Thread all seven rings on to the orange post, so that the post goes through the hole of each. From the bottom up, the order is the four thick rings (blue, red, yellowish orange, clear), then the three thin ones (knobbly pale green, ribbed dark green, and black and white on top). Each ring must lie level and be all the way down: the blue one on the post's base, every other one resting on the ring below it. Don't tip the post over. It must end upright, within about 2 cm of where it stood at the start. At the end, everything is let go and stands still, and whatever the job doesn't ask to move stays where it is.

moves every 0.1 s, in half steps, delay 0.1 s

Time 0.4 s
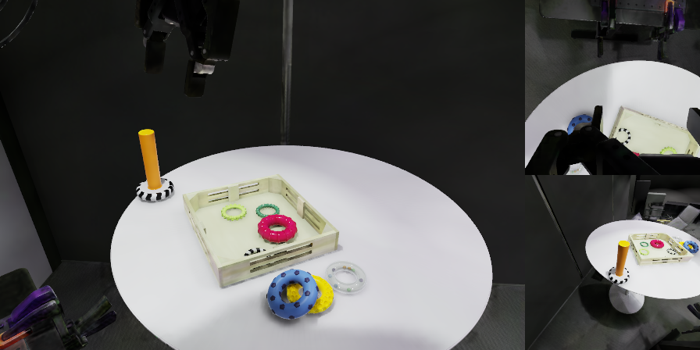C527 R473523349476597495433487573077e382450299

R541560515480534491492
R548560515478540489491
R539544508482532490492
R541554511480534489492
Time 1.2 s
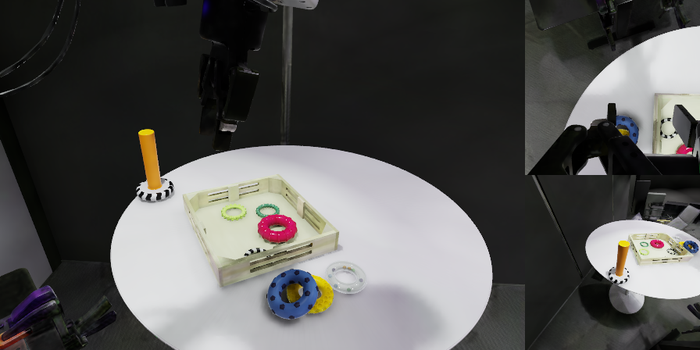C527 R482541355478597486460504592055e393451310

R542542514482530490495
R547550517480534489500
R555554520478538489500
R548540515482530490500
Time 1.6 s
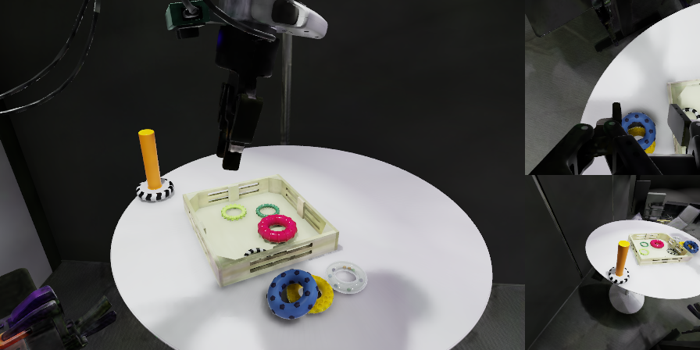C527 R486550357479596482476513596049e398452315

R553548519480534489500
R556556522476538488500
R547540517480530489500
R552550521480532489500
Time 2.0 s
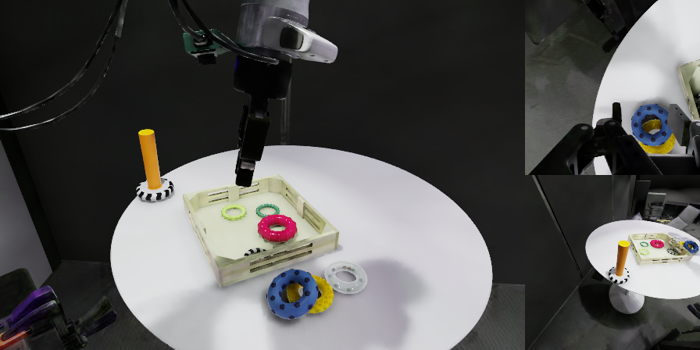C527 R491558359479595478493521597049e405455321

R557556525478538489500
R548542520482530490500
R551550525480532489500
R554558528478536489500
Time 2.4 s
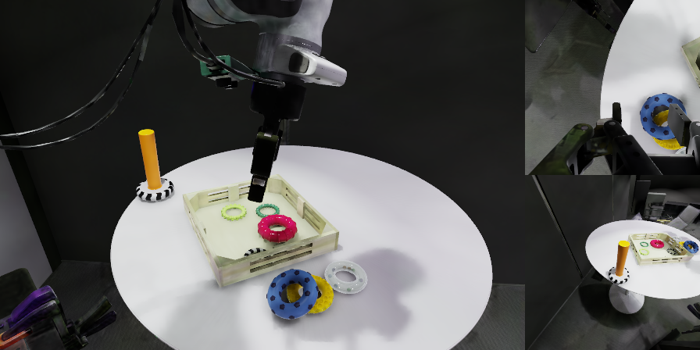C527 R496566362478594474510529595049e412459328

R545542525482530490500
R550552527480532489500
R555558530478538489500
R547542524482530492500
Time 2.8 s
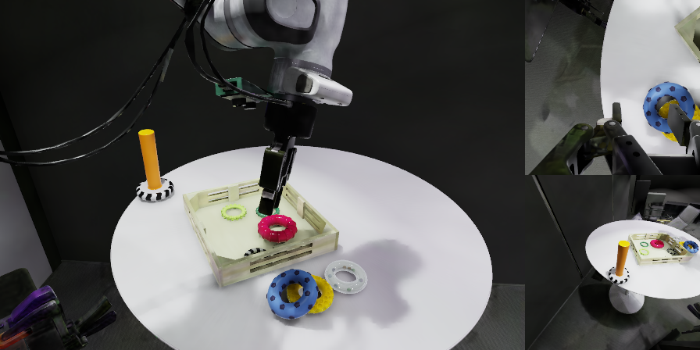C527 R501574364477592470526536590049e419464334

R548552526480534491500
R550556529478540491500
R539540523481532494500
R539548527480536496500
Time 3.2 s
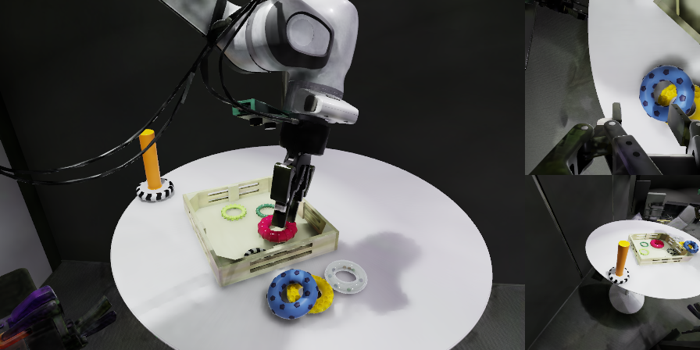C527 R507583367477591465542541581049e426472340

R543554531478540495500
R534538526484532497500
R537546529482534496500
R537548529482536496500
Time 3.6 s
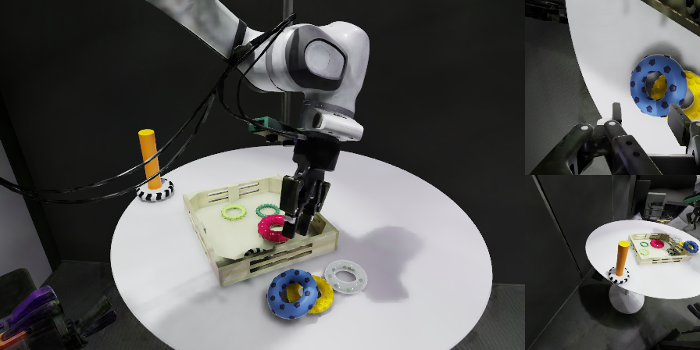C527 R512591370474589462555546570049e432481346

R533540528482534496500
R533538528486526498500
R529534526490518499500
R526528523494514500500
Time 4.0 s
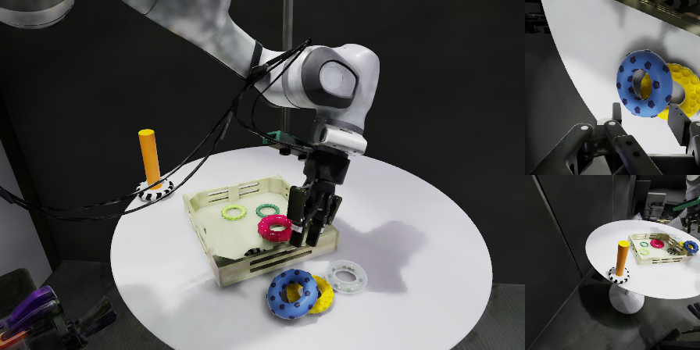C527 R516598372471587460565548559049e437491351

R523522520496512501500
R520516517496510501500
R517512514497510501500
R513510513497508503500
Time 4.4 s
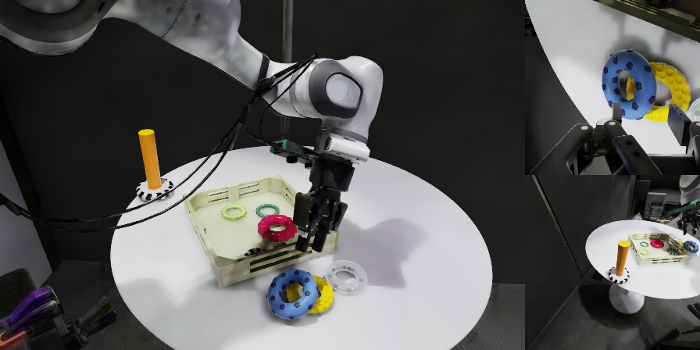C527 R519603375471587459567549556049e440498353

R511510512499508504500
R511510512499510504500
R510508509499510502500
R508502509499508502500
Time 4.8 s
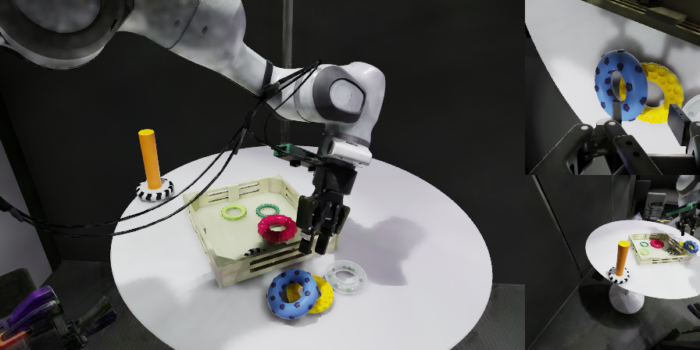C527 R521605376471586458568549554049e442502353

R504498508499506502500
R500494506499506504500
R498492506499506504500
R499492504499506504500
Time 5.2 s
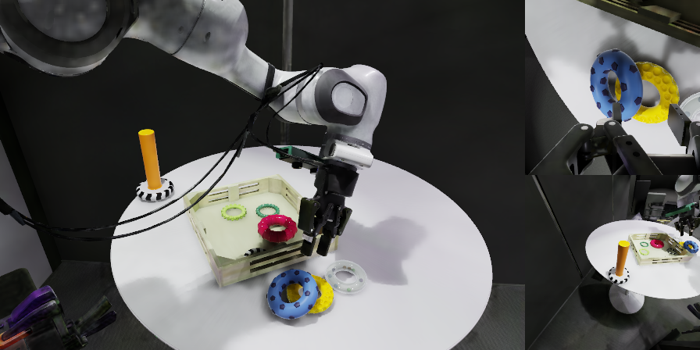C527 R522606376471586458568549554049e443504354

R501496504501506503500
hold
hold
hold
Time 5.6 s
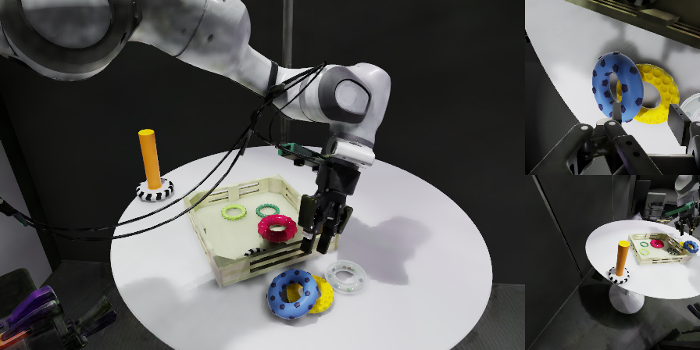C527 R522605376469586459569550552049e443505353

hold
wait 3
R492516487497500501500
R487530477495500503500
R482536471494500504500
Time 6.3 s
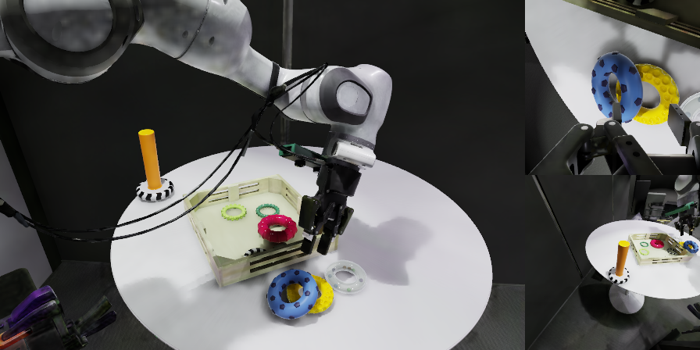C527 R522606376468586459569550552049e444506353

R483540469
R484536472
R488532477
R491528482
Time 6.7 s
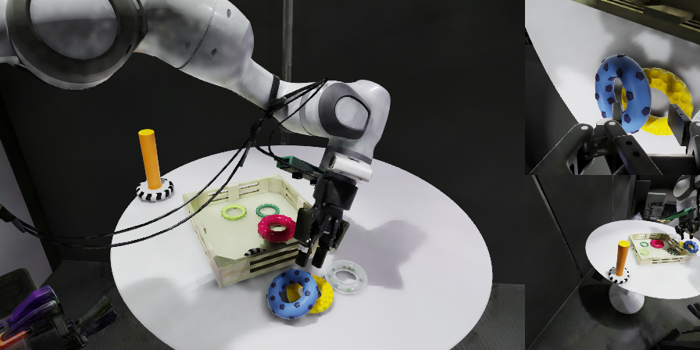C527 R519611373465583457568554550049e444507354

R494524486
R494524486
R495518488
R495518488
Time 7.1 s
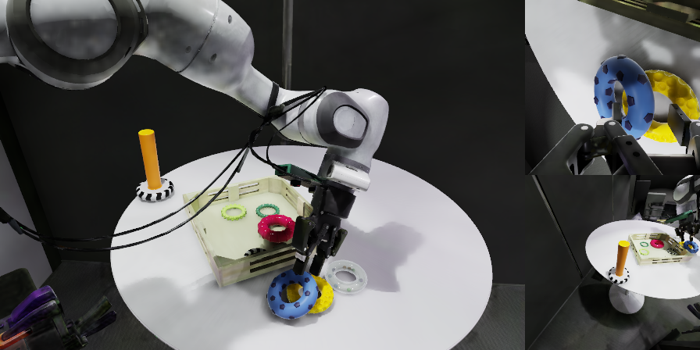C527 R518614371465583457568555549049e444507354

R494518487
R495514490
R496510492
R497504495
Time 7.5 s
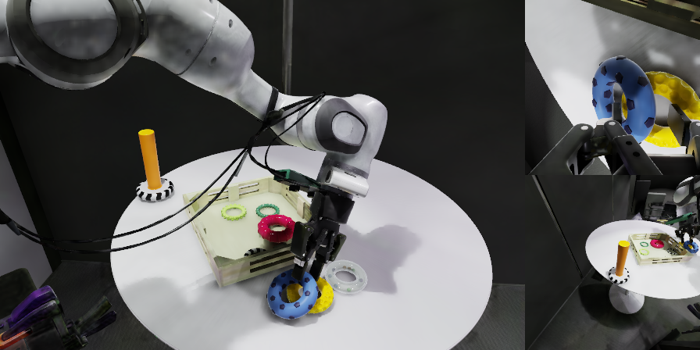C527 R517616370464583457568555549049e444507354

R497502495502498494500
R497502495502498494500
R497502495
R494500494
R490500493
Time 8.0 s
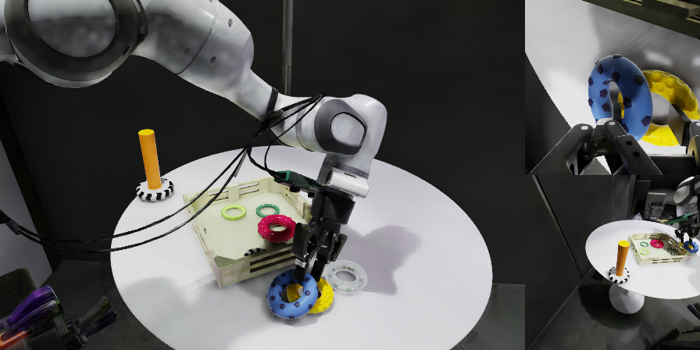C527 R518617371466584458569553550049e444507354

R488500492
R490502493
R496502492
R499502496
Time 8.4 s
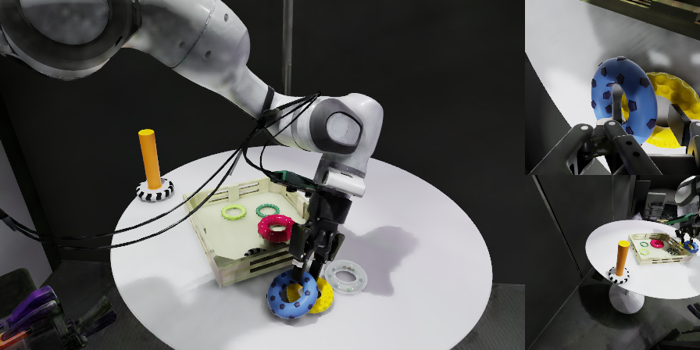C527 R517617370467584458569552550049e443504354

R503502497
R504500499
R504500499
R504500499
R504500499500498500460
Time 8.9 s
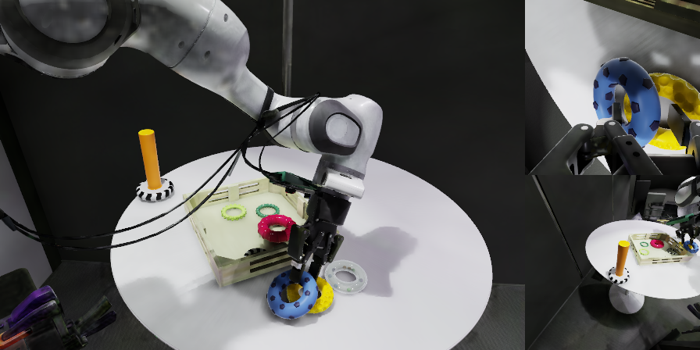C527 R517617370467584458569552550049e443504354

R504500501500498500460
R504500501500498500463
R504500501500500500473
R504500501500500500479
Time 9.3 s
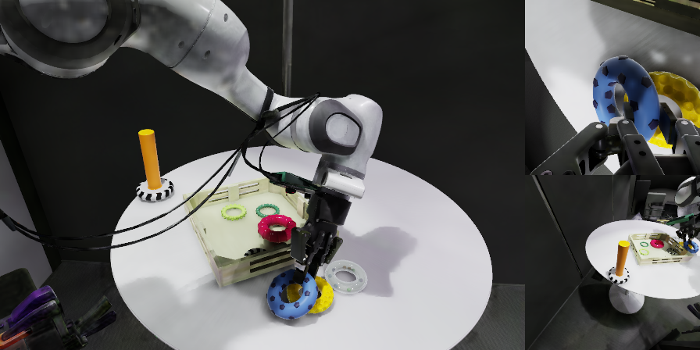C527 R517617369467584457569552550029e443504354

R503500503500500500479
R503500503500500500479
hold
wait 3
R501474511
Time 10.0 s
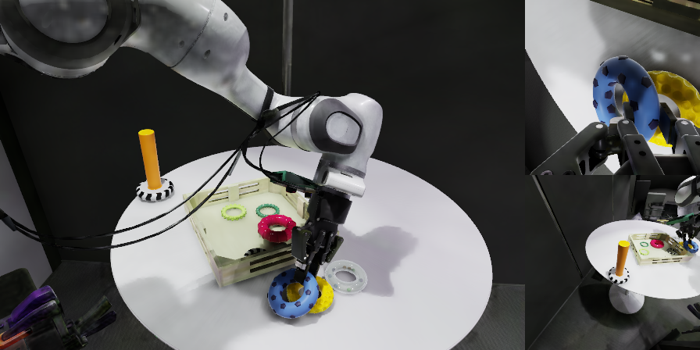C527 R517616370467584457569552550029e443504354

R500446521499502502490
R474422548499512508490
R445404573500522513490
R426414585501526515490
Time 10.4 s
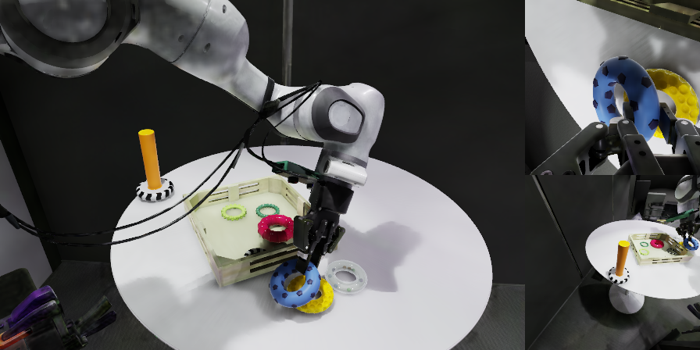C527 R517611373466584457570553549027e442504354

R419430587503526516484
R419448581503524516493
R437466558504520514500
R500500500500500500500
